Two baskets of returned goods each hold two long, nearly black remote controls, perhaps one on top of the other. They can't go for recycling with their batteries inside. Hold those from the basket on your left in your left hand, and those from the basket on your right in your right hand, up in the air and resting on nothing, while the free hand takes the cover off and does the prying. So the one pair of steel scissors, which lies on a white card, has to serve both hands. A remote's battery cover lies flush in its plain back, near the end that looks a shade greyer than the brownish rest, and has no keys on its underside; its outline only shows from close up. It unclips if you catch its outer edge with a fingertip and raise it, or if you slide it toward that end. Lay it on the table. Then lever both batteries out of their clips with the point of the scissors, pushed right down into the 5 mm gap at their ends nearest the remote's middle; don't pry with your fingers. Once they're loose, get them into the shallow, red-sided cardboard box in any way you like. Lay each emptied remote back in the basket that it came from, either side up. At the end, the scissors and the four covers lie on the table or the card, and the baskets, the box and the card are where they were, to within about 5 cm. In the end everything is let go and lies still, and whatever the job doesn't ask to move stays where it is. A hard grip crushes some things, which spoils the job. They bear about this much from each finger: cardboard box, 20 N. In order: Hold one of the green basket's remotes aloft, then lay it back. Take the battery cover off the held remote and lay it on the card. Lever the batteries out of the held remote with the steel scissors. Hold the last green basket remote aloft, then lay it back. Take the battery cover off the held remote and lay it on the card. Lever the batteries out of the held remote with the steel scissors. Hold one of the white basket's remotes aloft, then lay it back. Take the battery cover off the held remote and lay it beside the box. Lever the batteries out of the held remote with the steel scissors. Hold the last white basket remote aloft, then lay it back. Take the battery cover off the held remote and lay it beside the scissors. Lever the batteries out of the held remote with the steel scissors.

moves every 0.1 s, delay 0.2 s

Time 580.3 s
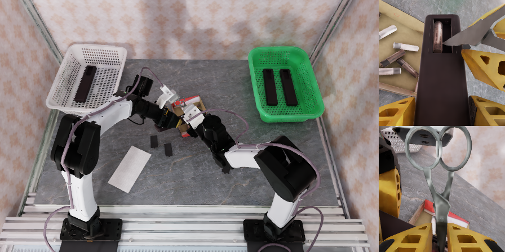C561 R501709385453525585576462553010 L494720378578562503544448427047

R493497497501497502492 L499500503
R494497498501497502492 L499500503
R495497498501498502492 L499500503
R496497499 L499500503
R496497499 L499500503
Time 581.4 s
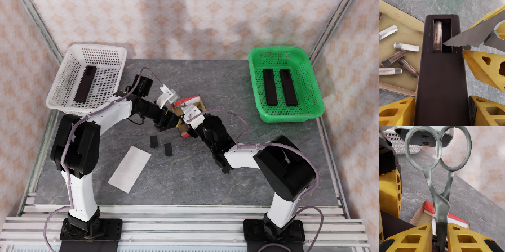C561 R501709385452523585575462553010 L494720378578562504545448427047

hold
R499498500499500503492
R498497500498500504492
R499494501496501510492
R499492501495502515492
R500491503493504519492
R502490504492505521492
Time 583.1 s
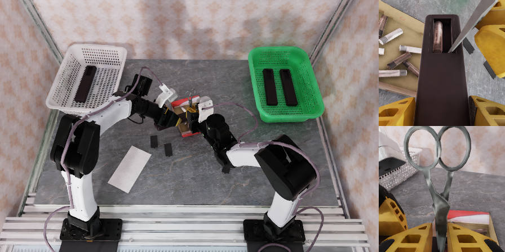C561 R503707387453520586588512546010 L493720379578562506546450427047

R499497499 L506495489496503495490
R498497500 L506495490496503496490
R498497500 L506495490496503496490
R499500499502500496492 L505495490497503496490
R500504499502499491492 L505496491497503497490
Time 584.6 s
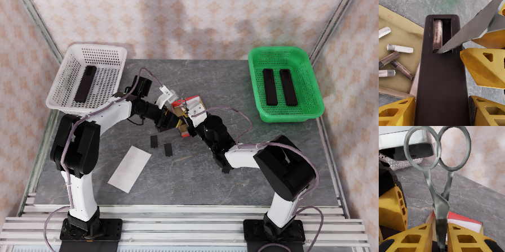C561 R500708385449521584581480554010 L494719377581558501541444428047

R504504502504500488492 L498499502
R505504503502502492492 L498500502
R505503503501502495492 L499501502
R505503503500502495492
R505503503500502496492
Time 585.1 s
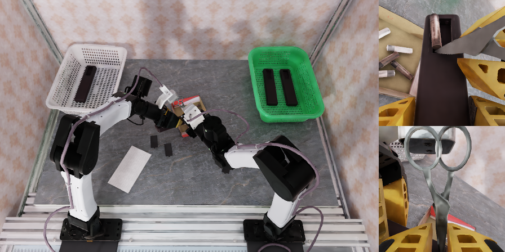C561 R499708384449522583576466556009 L494718377581558502541445427047

R504502503500502497492
R504502502
R504502502
R504502502
R504501502
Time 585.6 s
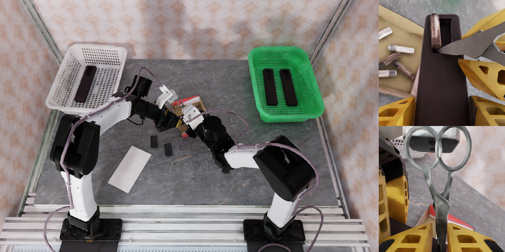C561 R499708384449522583574463556010 L494719377581559502542445427047

R503501502
R503500502
R503499501
R502499501
R502499501
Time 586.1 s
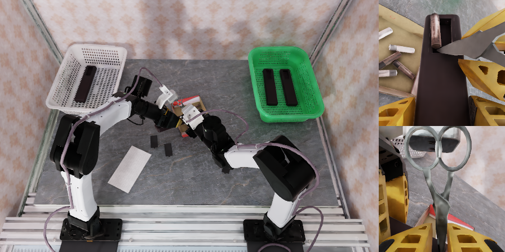C561 R499708384449523583574463556010 L494719377581559502542446427047

R502499501
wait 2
R500497500499501503492
R500495501499501506492
R501490502497503513492
R500486503495504520492
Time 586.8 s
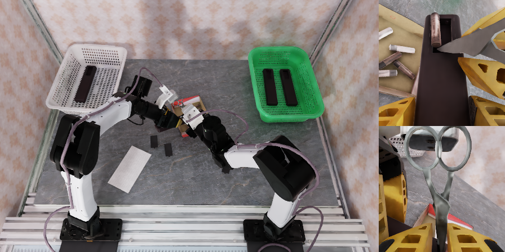C561 R499708384450523584575463555009 L494719377581559502542446427047

R500485503493504525492
R500483504492504528492
R500480504493503530492
R499478504493503532492
R498469504498501531492
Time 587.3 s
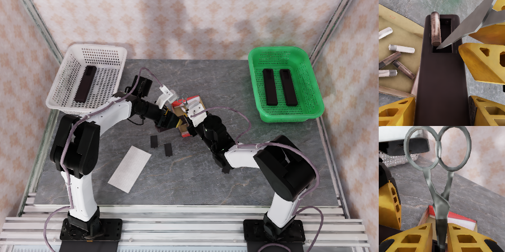C561 R502708386453522586584481551009 L494719377581559502542446427047

R498460504504500530492
R498450505506500525492
R499441506507500521492
R501434507502500514492 L500504498495498500490
R502426509497500508492 L499506497491497500490
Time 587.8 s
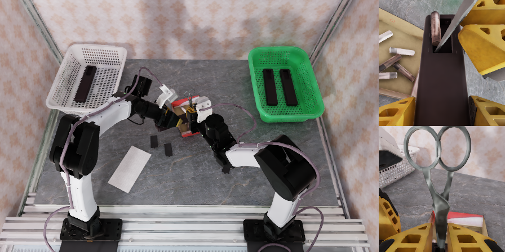C561 R503706387455520587589505545009 L495718377581558503541446426047

R507423500496500505492 L500508496484493499490
R513433489494499503492 L500510495478491498490
R518454474495498502492 L501512495476490497490
R520466469497498503492 L501514495475490497490
R517469470501497505492 L500516496477490498490
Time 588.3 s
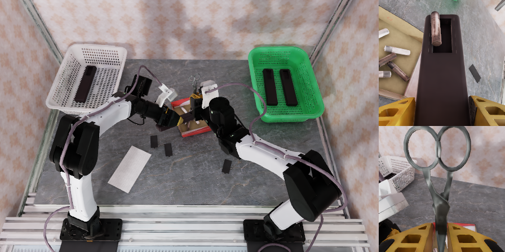C561 R508687387458527587591510540009 L496716377583556502543438434047

R514473474503497506492 L499519496474490498490
R510476478504497506492 L498522496471489498490
R503478488504497506492 L498523496468488498490
R499478494505497507492 L498525497467487498490
R495478499506498508492 L498524498466487498490
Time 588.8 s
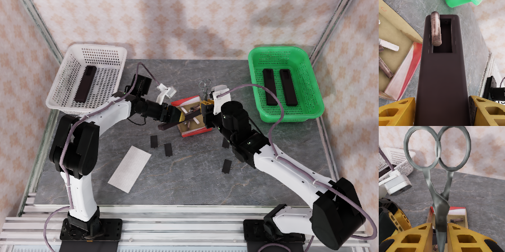C561 R516683376460533585591510540009 L497713376586550499544423454047

R494476500507498509492 L498523498466487497490
R494474501508498509492 L498523498465487497490
R494474501508498509492 L498524498465487498490
R494474501508497509492 L498524499464487498490
R494475501508497508492 L497525499464487498490
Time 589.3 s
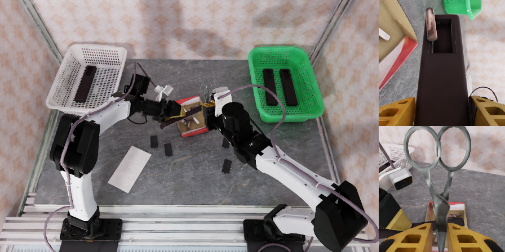C561 R517684375460535585591510539009 L498710377591542498542410488047

R494478502507498507492 L497526500463487498490
R495483502506498505492 L497526501463486498490
R496488502504498504492 L497525503464487498490
R497492501503499502492 L497524504464487498490
R499496501 L497523506465487498490
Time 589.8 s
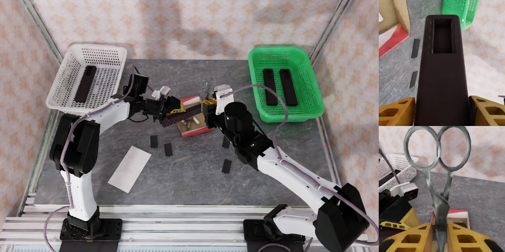C561 R516679375457529586590513541009 L499708378593536498536409520047

L497525506465486498490
L496526506464486498490
L496526508464486498490
L496524508469488498490
L496525508473490499490
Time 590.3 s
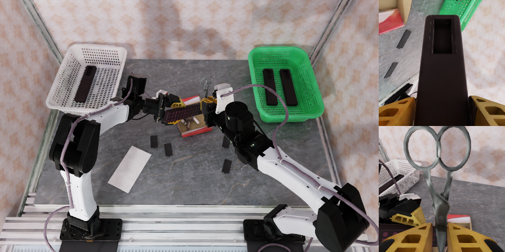C561 R515677375456526586590514542009 L500707380596529501525418552047

L496528505479493501490
L496531503484495502490
L496533502487496503490
L495534502489497503490
L495534501489497504490
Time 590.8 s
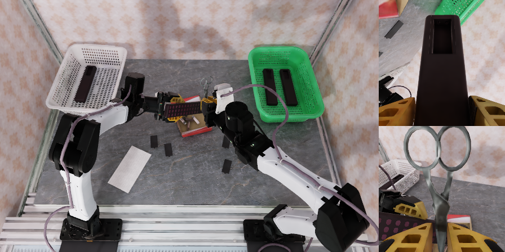C561 R515677375456526586590514542009 L500704382597525503517428567047

L495535501490497504490
L496531500491497504490
L497520501494498503490
L499508502498498502490
L499501503
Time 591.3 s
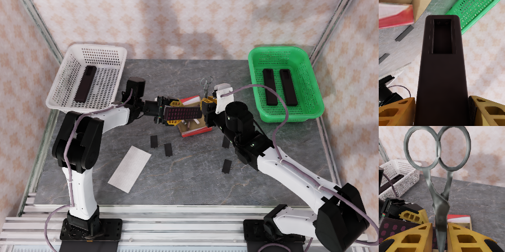C561 R515677375456526586590514542009 L499711381596527502517434573047

L499500503
L500500502
hold
hold
hold
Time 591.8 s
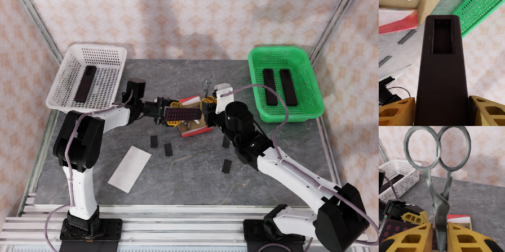C561 R515677375456526586590514542009 L499713382596529503517435574047

hold
hold
R500504498497500499492 L500498500520506501490
R500507496495501499492 L500498500541512501490
R500515490489503497492 L500498500558517502490
R499520486483504496492 L500498499567520503490
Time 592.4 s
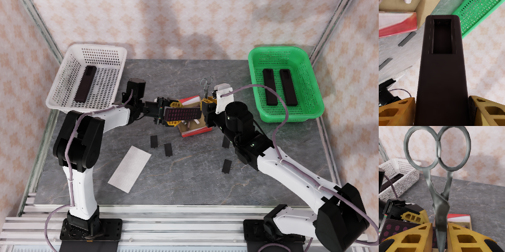C561 R515678375456527586590513542009 L498713382596529503519430569047

R500523483479507495492 L500498499572521503490
R500522482477508495492 L500498499574522503490
R502526482476510494492 L500497499575522503490
R504534481474511492492 L501497499576522503490
R505538480472511490492 L495496502557515504490
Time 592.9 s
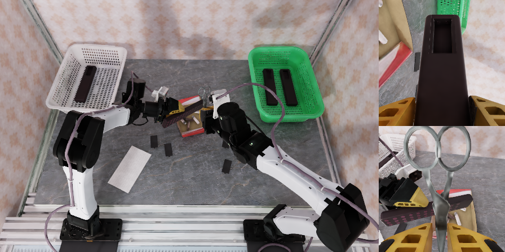C561 R515686369461549578592517535009 L498714382596529503529405488047

R505538479472511490492 L489496505538508505490
R506534480474511491492 L477495512522500508490
R506532479476510491492 L466492518515495510490
R506526482481508492492 L467488519512494510490
R504523482482507492492 L466480521512493511490
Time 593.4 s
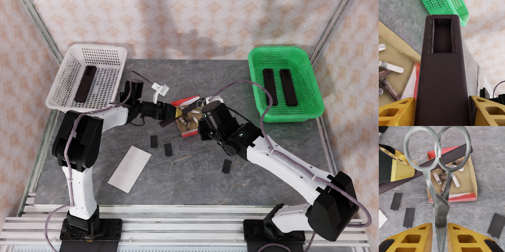C561 R515697363473573562596517522009 L494716384594532507531420448047

R502522482482507493492 L467476520511493511490
R500521483482506494492 L466476519510492512490
R500523481481506494492 L464474520509492512490
R500523479480506494492 L463473520509491513490
R500523479480505494492 L464472520509492512490
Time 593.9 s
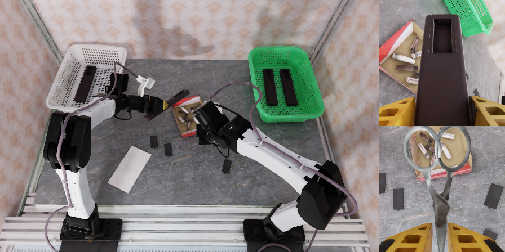C561 R516706358483586548599513511009 L480715393587544521548430448047

R500522478480505494492 L464469519508492512490
R500523477479505493492 L464466519508492513490
R500523477479505493492 L464463518508492513490
R501517481484504494492 L476469510507495510490
R502517481485504495492 L475469509507495510490
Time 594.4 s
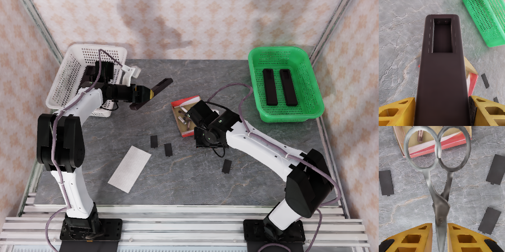C561 R516713353490595530600509503009 L465709403576555534565440452047

R502517481485504494492 L473468511506494510490
R501521481484504494492 L467463516507492512490
R502517484487503494492 L474468513507494509490
R503518483488503495492 L473472512506494510490
R503519484489503495492 L472475512505494511490
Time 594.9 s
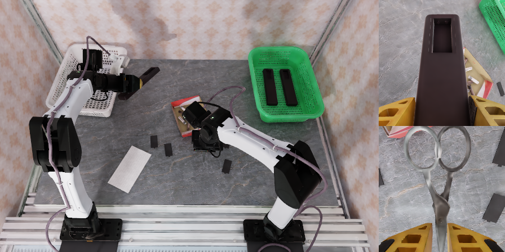C561 R515721349495599515600506498009 L453700410564562546577452457047

R503524484488503495492 L466470517506492512490
R504531483488502494492 L460475521506491513490
R504534483489502494492 L458488522504490514490
R505534484491502495492 L462500519501491513490
R503533486492502496492 L462511519501490514490
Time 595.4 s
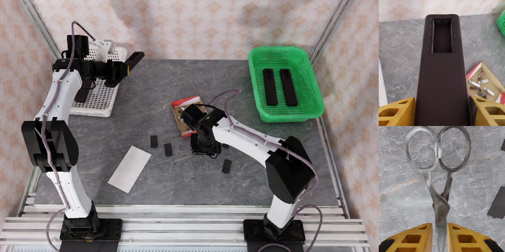C561 R515725347496600508600504496009 L442690416552564556585463463047

R502532487493502496492 L461514521502490514490
R501530489494502496492 L462512521503491514490
R502526489494501496492 L461514525505491514490
R502521489495501497492 L461515527506491514490
R502518489495501497492 L461516529508491514490
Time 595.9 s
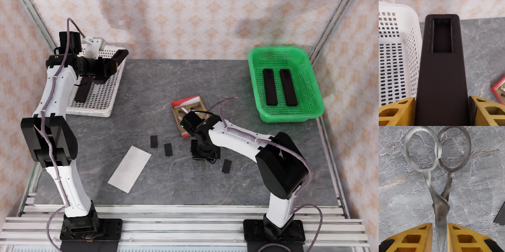C561 R516735345499600504600502494009 L428695422535571561594475475047

R502516488495501497492 L471510525508493511490
R503514489495501496492 L473509524508494511490
R503512488495501496492 L475510522507495510490
R504512488495501496492 L476514521507495510490
R504511488494500495492 L477515519506495509490
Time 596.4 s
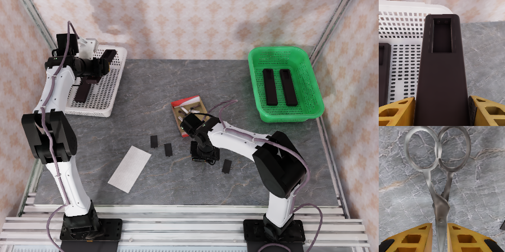C561 R515737346497600504600503494009 L417700428521573565598486484047

R505511487494500495492 L480513517505496508490
R505509489495500496492 L483508517505497508490
R505504491496501497492 L487505515505498506490
R505502493497501498492 L488503514505498506490
R505501494498500498492 L488501514506498506490
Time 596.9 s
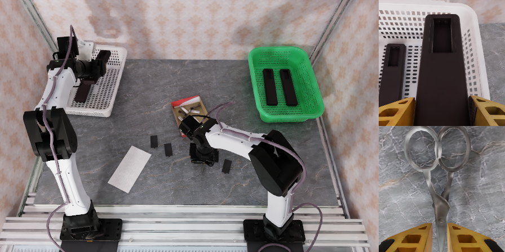C561 R515739344499600502600501494009 L412706431512573567599493490047

R504501496 L487502514506498506490
R503501497 L486504514505498506490
L487506513504498506490
L489506511504499505490
L492503510504499505490
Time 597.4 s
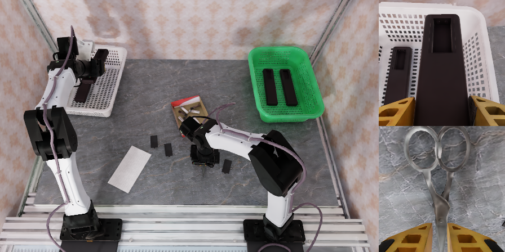C561 R516740342501600500600499493009 L409706433509572569600495492047

L493499510505500504490
L494500509504500504490
L495500508504500504490
L495501508504500504490
L495501507503500503490
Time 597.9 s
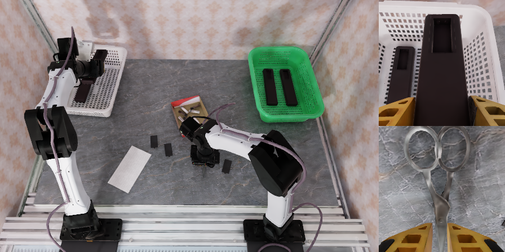C561 R516740342501600499600499493009 L408707434508572569600497492047

L497502505
L498501503
hold
hold
hold
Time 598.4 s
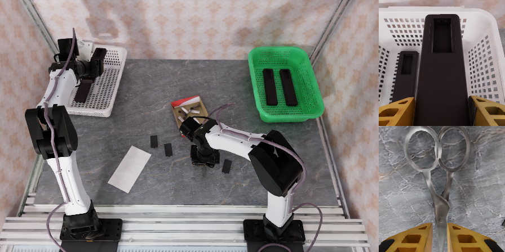C561 R516740342501600499600499493009 L407708435506570571600500492047

hold
R499501501 L500506500
R499502501 L500514500
R499506501 L500529500
R499509501 L500540499
R498510502 L500542501
R496510504 L500542503
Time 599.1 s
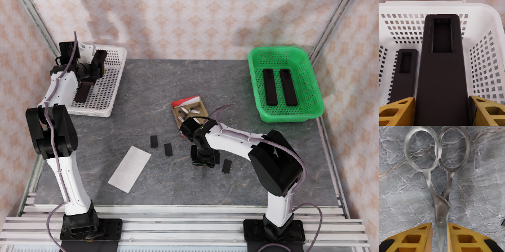C561 R517740342502600499600498493009 L407713435506570571600500492047

R495508505 L500539505
R495507505 L500533506503500500490
R495505505 L500530505503500500490
R495504505 L500528505504500500490
R495503505501500501528 L500524504503500500490
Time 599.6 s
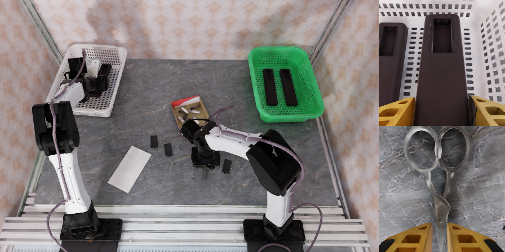C561 R517743341502600498600498493009 L407732434506572569600499492047

R495502505501500501528 L501520504
R495491505501500501521 L501512504
R495479505 L501508502
R495463505 L501506500
R497451504 L502506498
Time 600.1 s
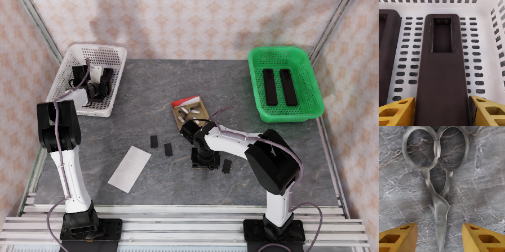C561 R517743341503600498600497493036 L407740435506570571600500492047

R500449501 L502506498
R509445498 L502504497499500500514
R517445496 L502503496499500500510
R518454495 L502503496499500500509
R527459496 L502496493
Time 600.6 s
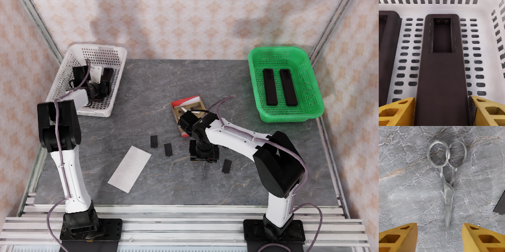C561 R516730343501600499600499494036 L407740436505569572600500492057

R537463497 L502488490
R538467497 L501484489
R542471495 L501473486
R545478491 L501461484
R551482490 L501453482
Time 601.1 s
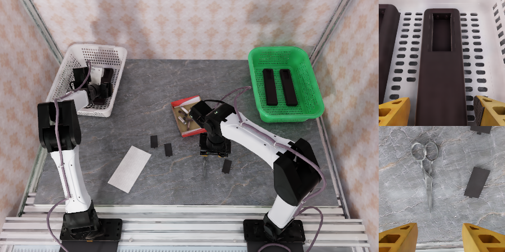C561 R525718343500600500600500492036 L407741434505570571600500492057

R540485491 L501461484
R538485491 L502463480496501499500
R540485491500497500500 L502466474493501499500
R546485490 L502464470492501499500
R539485491 L502457470494501500500
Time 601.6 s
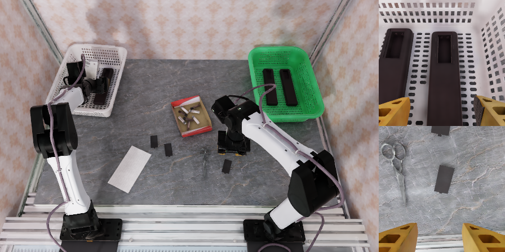C561 R539715342500600499600500492036 L406729432504568574600501493057

R526488491499497500500 L503456473495501500500
R517491491499496499500 L503462475494501500500
R514493492499497499500 L503469477494500499500
R513493492 L503472480495500499500
R512492492 L502472482496500499500
